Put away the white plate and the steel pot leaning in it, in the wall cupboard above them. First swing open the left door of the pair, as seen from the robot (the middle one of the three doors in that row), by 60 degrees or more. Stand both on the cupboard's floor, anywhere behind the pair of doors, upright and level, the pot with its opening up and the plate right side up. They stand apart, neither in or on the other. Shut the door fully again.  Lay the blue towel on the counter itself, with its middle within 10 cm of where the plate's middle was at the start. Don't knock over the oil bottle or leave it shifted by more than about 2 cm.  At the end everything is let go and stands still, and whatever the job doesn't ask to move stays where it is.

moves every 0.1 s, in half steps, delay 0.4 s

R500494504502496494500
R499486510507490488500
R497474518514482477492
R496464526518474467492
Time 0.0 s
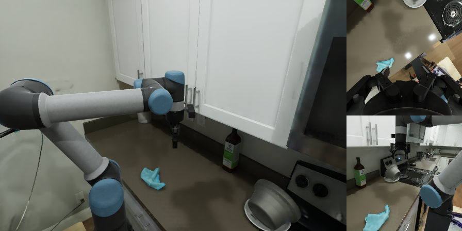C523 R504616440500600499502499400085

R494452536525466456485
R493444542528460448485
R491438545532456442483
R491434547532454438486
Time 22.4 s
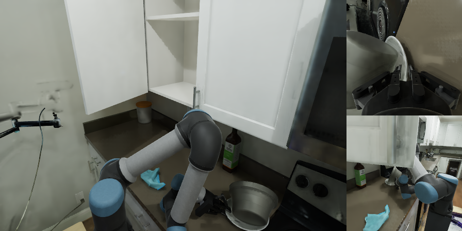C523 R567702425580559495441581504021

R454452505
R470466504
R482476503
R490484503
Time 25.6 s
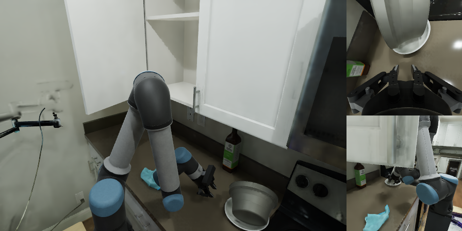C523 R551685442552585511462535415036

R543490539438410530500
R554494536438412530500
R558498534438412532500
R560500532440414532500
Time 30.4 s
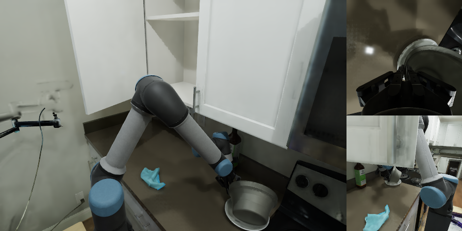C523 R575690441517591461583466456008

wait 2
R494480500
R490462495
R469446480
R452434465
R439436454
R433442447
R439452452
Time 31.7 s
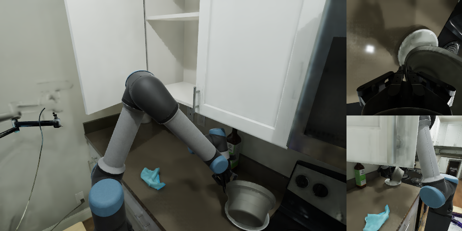C523 R567682435516591461583466456007

R498488498
R502490500
R502494502
R504496502
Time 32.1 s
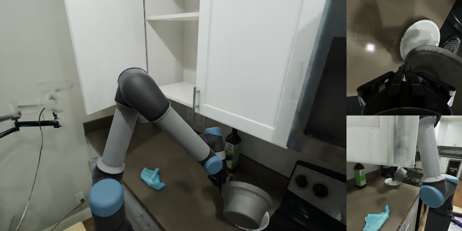C523 R562679431516591461583466456007

hold
hold
hold
R479496513508500497494
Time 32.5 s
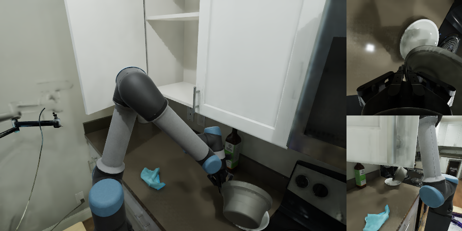C523 R562678431517591461583466456007

R454492523516500493494
R413484542531498486494
R380476558543498481494
R355470570552496475494
R338466577558496474494
R330464583562496472494
R326462585564496472494
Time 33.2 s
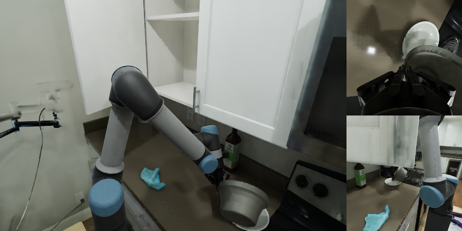C523 R556676434521593469581466453007

R322462586566496470494
R322460586566496470494
R322452588564494472494
R324444588562494474494
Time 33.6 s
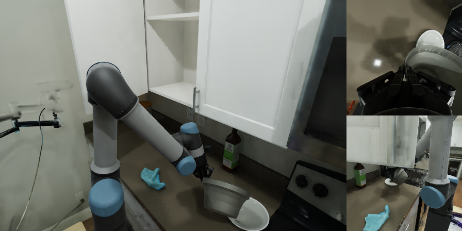C523 R537672444532594492578469446007

R330428591558494476494
R333416593554496478494
R341400594549496479494
R347386596545496481494
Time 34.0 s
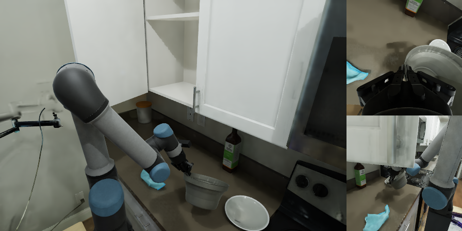C523 R516667455544588518576475440007

R357372595539496483494
R365362595535498486494
R373350596531498486494
R379342596529498488494
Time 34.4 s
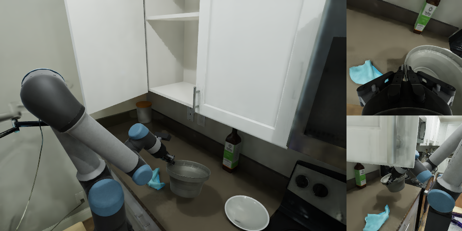C523 R497656466551577537575481436007

R388334593527498490494
R396326589523498491494
R408318582518498493494
R419312579516498493494
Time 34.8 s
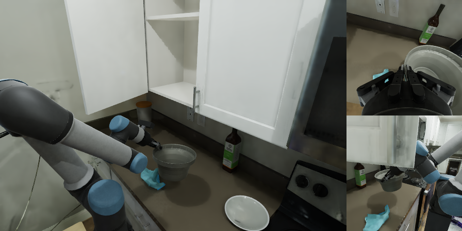C523 R482639478556568548574485435007

R431304570510498495494
R444300564508500497494
R452296559
R460292555
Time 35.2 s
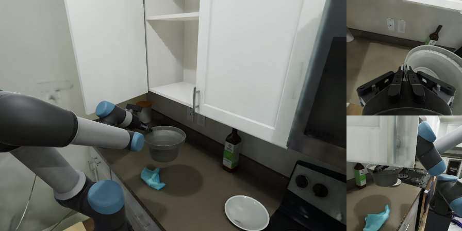C523 R470618489558561554574489434007

R464292554
R468292554
R484300565500502500494
R499308576498504500494
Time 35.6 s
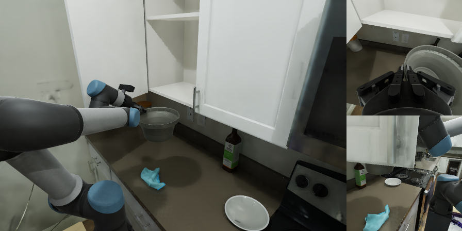C523 R463594497559558556574490434007

R534338596498510500494
R563366612498514500494
R594410625500520500494
R618446630500524500494
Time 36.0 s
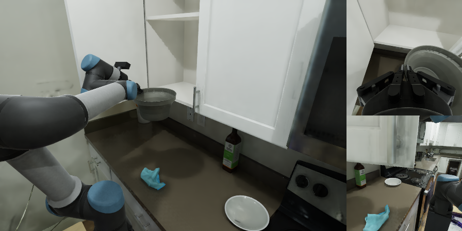C523 R461569504559558556574490433007

R634476631500526500494
R644496632498526500494
R654508625498526502494
R660514619498526502494
